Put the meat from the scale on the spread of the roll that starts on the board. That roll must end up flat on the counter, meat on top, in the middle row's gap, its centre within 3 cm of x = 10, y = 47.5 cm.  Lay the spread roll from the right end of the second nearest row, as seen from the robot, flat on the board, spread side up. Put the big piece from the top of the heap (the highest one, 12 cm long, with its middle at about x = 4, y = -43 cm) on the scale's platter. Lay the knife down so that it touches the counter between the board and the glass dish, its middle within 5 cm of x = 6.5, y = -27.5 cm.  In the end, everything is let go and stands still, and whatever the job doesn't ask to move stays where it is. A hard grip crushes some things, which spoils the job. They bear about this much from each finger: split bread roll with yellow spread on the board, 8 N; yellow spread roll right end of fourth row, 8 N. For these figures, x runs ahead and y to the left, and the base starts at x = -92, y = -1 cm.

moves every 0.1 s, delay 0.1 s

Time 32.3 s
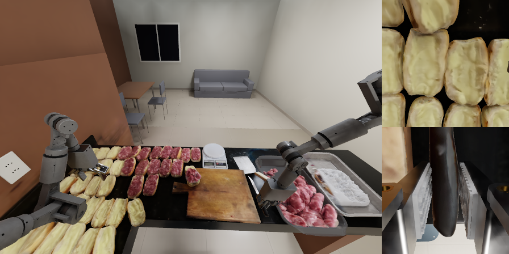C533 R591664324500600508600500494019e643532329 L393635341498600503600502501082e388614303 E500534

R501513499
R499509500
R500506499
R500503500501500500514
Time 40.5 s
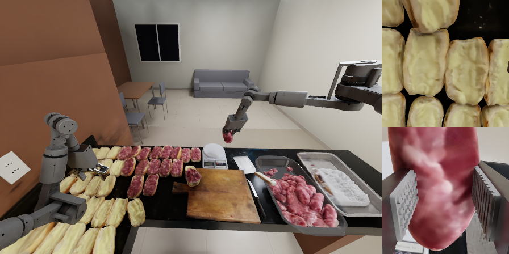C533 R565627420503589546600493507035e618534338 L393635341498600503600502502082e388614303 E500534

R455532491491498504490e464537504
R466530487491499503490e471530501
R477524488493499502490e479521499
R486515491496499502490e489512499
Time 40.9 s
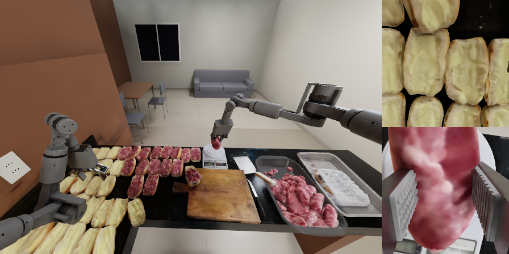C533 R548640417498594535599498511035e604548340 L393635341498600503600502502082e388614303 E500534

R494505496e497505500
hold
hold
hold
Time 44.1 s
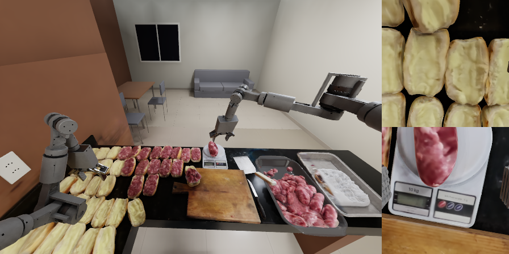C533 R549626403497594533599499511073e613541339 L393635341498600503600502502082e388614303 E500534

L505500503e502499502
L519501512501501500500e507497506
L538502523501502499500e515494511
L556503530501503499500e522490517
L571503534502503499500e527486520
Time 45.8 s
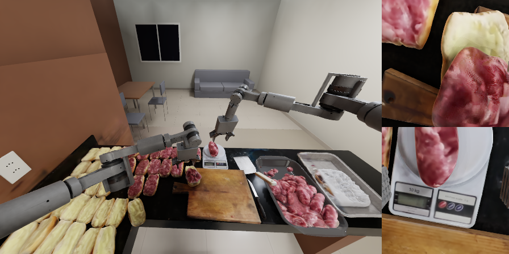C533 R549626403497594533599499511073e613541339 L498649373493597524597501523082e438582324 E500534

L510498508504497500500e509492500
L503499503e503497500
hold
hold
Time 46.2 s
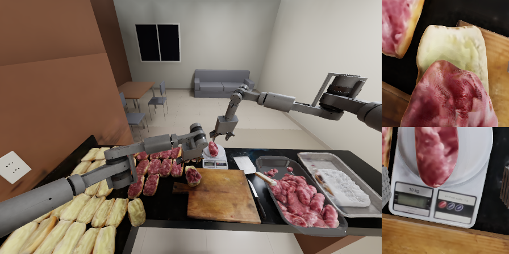C533 R549626403497594533599499511073e613541339 L502649376492595529596500528082e442578324 E500534

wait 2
L502506499
L503512497500501500500
L503514496
L502514496500501500500e496499502
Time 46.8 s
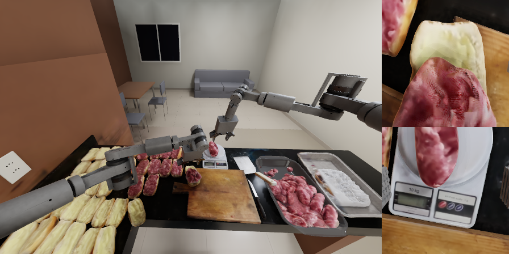C533 R549626403497594533599499511073e613541339 L503651375492595529596499527082e443579323 E500534

L501508497e494494506
L499507499
L502511497501501500500
L503513496
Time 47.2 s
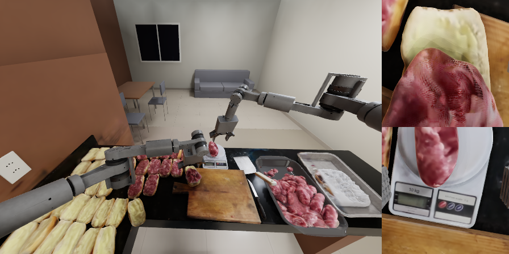C533 R549626403497594533599499511073e613541339 L504656374493595529597499526082e442579324 E500534

L502513495500502500500e499498501
L503514494e499496502
L500509498
L501507496
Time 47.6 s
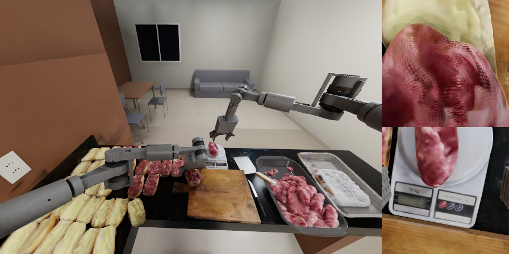C533 R549626403497594533599499511073e613541339 L506662371494595529597499523082e442580323 E500534

L503509491
L503510490
L501507494500500500487e500494503
L500504498500500500487e499490506
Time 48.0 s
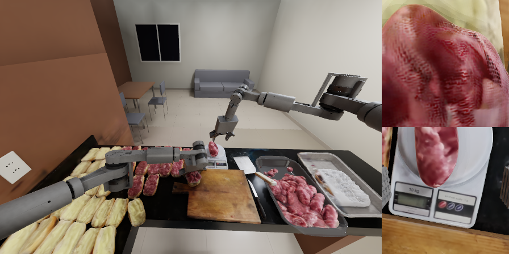C533 R549626403497594533599499511073e613541339 L506665368494595529597499524081e442581322 E500534

L498499503501501501490
hold
L500500501500500500491
L500500501500500500491
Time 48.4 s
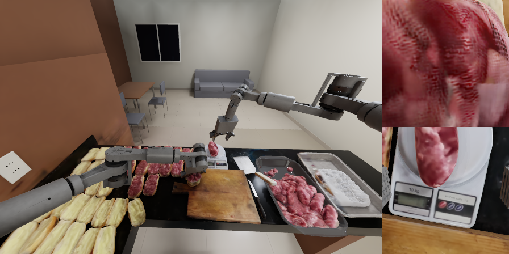C533 R549626403497594533599499511073e613541339 L507666368494595529597499523071e442579323 E500534

L500500500500500500492
L500500500500500500494
L500501500500500500494
L500500500500500500494
L500488499494500499504
L500475499489500497500
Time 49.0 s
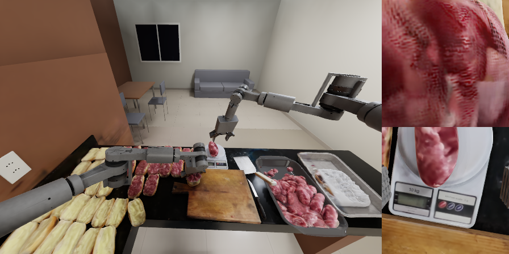C533 R549626403497594533599499511073e613541339 L506665367494596527597500523068e442578324 E500534

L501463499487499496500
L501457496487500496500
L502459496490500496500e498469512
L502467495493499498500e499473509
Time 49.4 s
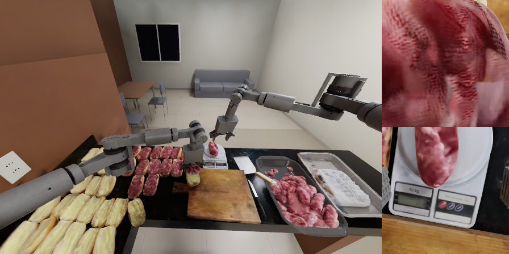C533 R549626403497594533599499511073e613541339 L506650365498600509597499523066e442569328 E500534

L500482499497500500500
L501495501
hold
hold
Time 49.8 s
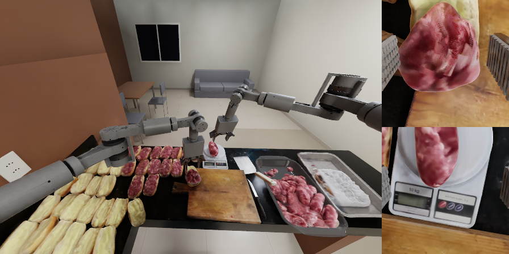C533 R549626403497594533599499511073e613541339 L507643365499600505597500523060e442563330 E500534

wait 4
L498502506503500501520
L496504511505500501520
L495506512506499501516
L496505511505499502506
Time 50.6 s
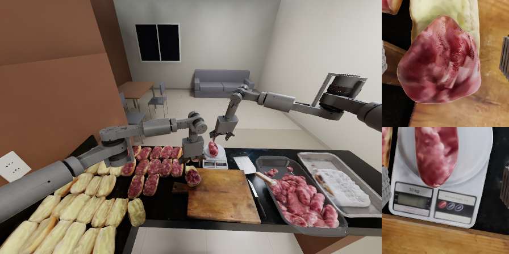C533 R549626403497594533599499511073e613541339 L506644368498600510597499524076e441563330 E500534

L497508508505500502500
L497510507505500501500e496499502
L496512506504500501500e496498502
L495511509505499502500
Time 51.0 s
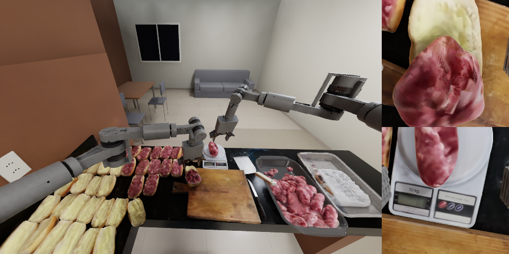C533 R549626403497594533599499511073e613541339 L504648371496599517597499524079e440564330 E500534

L498508505504499501500
L500509499
L501512496
L501513495
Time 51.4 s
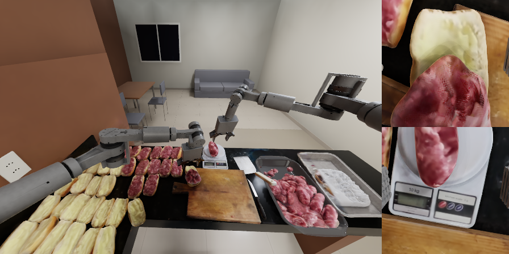C533 R549626403497594533599499511073e613541339 L503652374495598521597499525079e440565330 E500534

L501514495e501501499
L501514495e501500500
L499512497
L500512496
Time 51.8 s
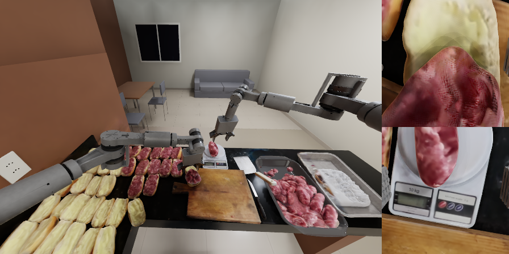C533 R549626403497594533599499511073e613541339 L504658372495598521597500525079e440567329 E500534

L501511493
L502511491
L503511491
L503510491
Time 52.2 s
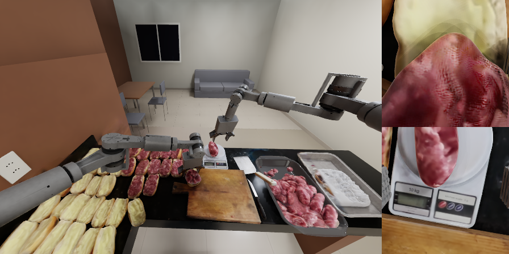C533 R549626403497594533599499511073e613541339 L504662369495598522597499526079e440569328 E500534

L501507494499500500490e501496501
L500504498499500500490e501493502
L499500502501500500492
hold
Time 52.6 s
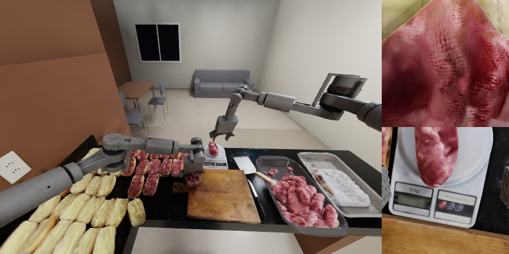C533 R549626403497594533599499511073e613541339 L506666366495598520597499525068e441569328 E500534

L500500500500500500495
L500500500500500500495
L500500500500500500495
hold
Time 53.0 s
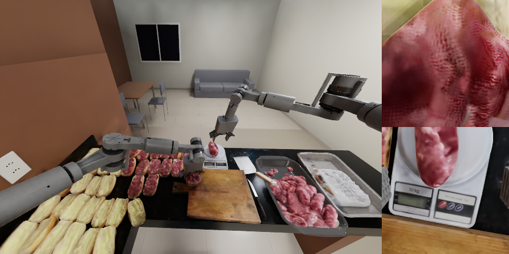C533 R549626403497594533599499511073e613541339 L505665367495598521597499525066e441569328 E500534

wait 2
L500488500494500499507
L500475499489500497500
L502464497488500496500
L501457496487500496500
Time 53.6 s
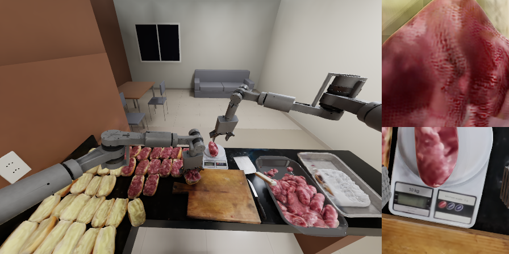C533 R549626403497594533599499511073e613541339 L505659365497599510597500524066e441565330 E500534

L502460496490500497500
L502466496493499497500
L501482497496500498500
L501495500
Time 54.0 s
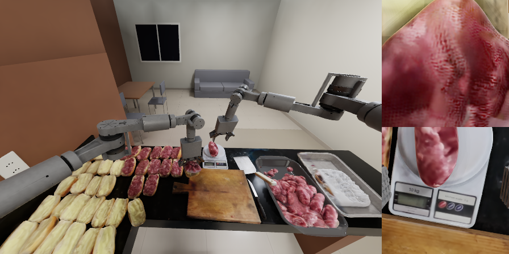C533 R549626403497594533599499511073e613541339 L505644363501600496597500525066e440558332 E500534

hold
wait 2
L496502498499501500500e498503500
L486506492497503500500e487510503
L473511485493507500500e473520506
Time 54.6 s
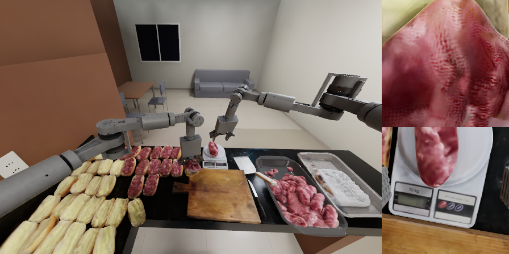C533 R549626403497594533599499511073e613541339 L504644363502600495597500523066e438559332 E500534

L460514481491510499500e460529506
L450514481491510497500e447536504
L438511484493511495500e436542499
L428508489495510495500e429544491
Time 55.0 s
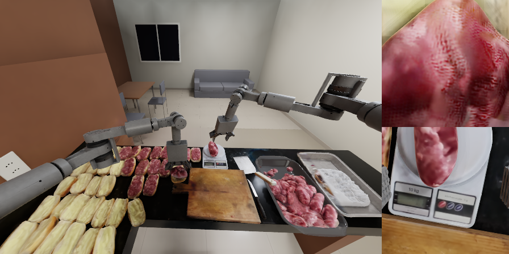C533 R549626403497594533599499511073e613541339 L485649355502599483600500507066e420571333 E500534

L416506494498507496500e426543483
L410502499502505496500e425540474
L405499501505502498500e427534468
L404496500507500500500e434527464
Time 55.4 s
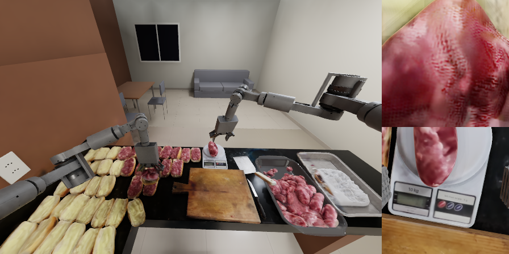C533 R549626403497594533599499511073e613541339 L449650354505598483600494495066e390588326 E500534

L408493498507499502500e442520464
L421491496506497504500e454512468
L438491495506497503500e466508474
L463495496503499502500e479504483
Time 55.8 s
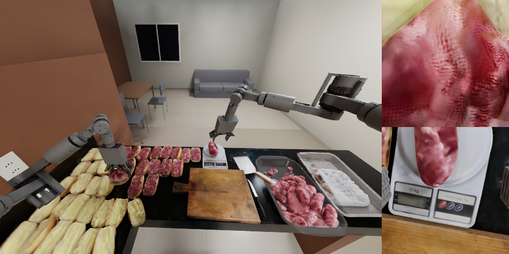C533 R549626403497594533599499511073e613541340 L413647353501600493600499496066e368596313 E500534

L486499498e493501494
L498499500
hold
hold
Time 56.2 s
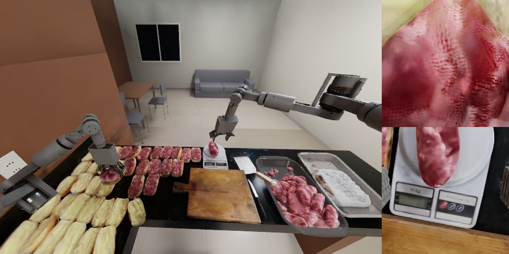C533 R549626403497594533599499511073e613541339 L406646352500600495600500497066e364597309 E500534

hold
L500506500
L500512500
L500514499
L499515499
L499515500
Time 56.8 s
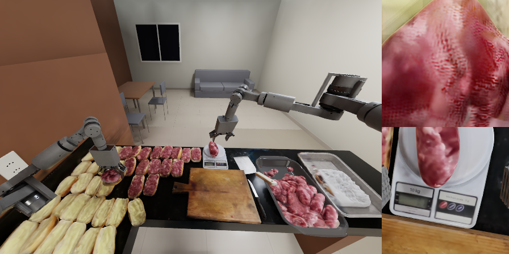C533 R549626403497594533599499511073e613541339 L406649353500600496600500497066e363598308 E500534

L500515499
L500509499
L500509499501499500500
L500512500503499500500
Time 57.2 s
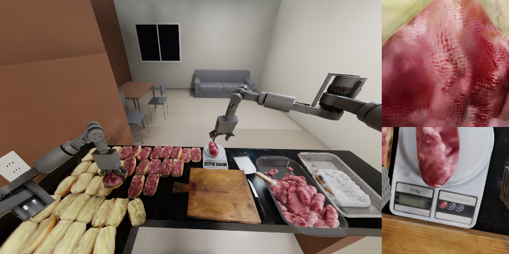C533 R549626403497594533599499511073e613541339 L406655353500600496600500497066e363600306 E500534

L499514499
L499514499501500500500
L500514499502500500500
L500513499
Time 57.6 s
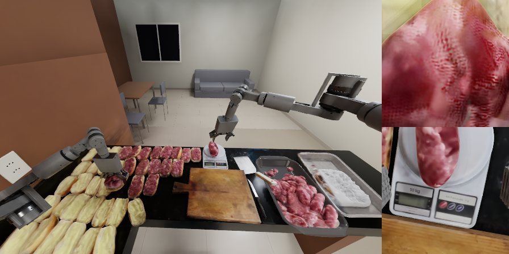C533 R549626403497594533599499511073e613541339 L406660353500600499600500498066e362602302 E500534

L500514500507500500500
L500514500514500500500
L499512497510501500500
L499511497508501500500
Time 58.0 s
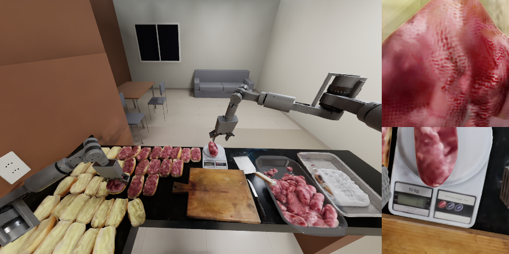C533 R549626403497594533599499511073e613541339 L407666354500599512600500497066e359606294 E500534

L499510500510500500500
L499509497505500500500
L499507496
L500503499500499500514
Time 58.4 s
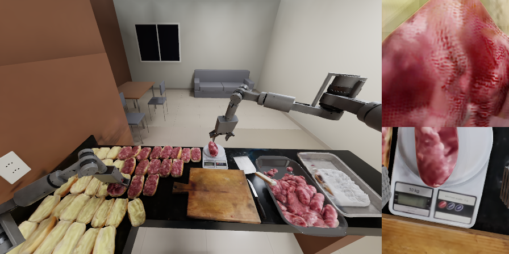C533 R549626403497594533599499511073e613541339 L407669354501597522600500496066e357609287 E500534

L500501499500500500507
hold
hold
hold
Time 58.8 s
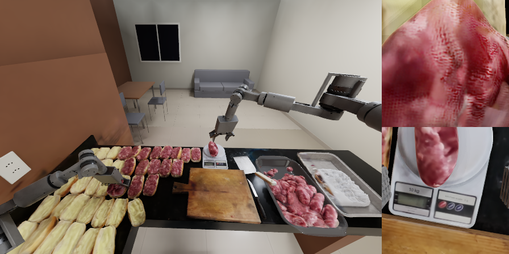C533 R549626403497594533599499511073e613541339 L407670354501598522600500497073e356609287 E500534

hold
L500483500
L500466500
L502456499501500499505
L503452497501499499505
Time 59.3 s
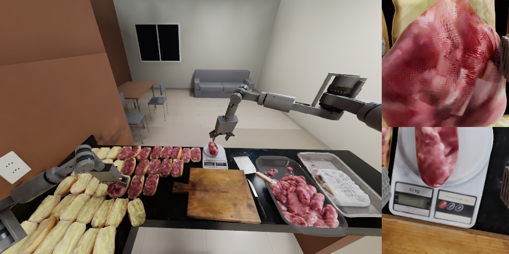C533 R549626403497594533599499511073e613541339 L407661352500598521600500497073e357607290 E500534

L504459498501500500505
L503467497
L503482499e507499508
L502496502e505503501
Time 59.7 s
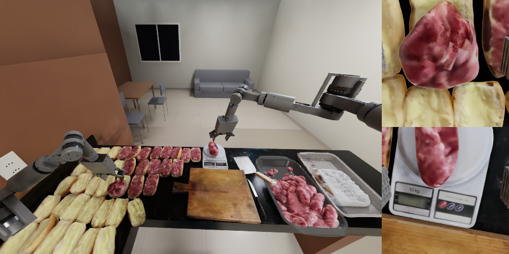C533 R549626403497594533599499511073e613541339 L407645351500598522600500497075e358603297 E500534

L501500500
hold
hold
L502502498499498499500e502502499
L508507493498495499500e509507499
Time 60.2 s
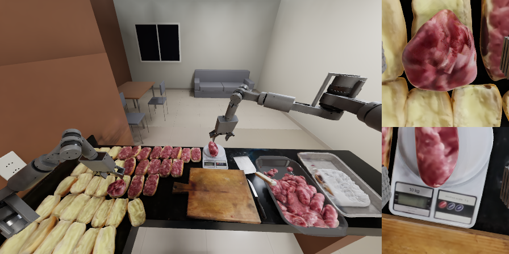C533 R549626403497594533599499511073e613541339 L408644351501597522600500498075e359604297 E500534

L516514487497491499500e518514498
L525519480496487498500e527519496
L530521475495484498500e532522494
L534521472494483498500e538523493
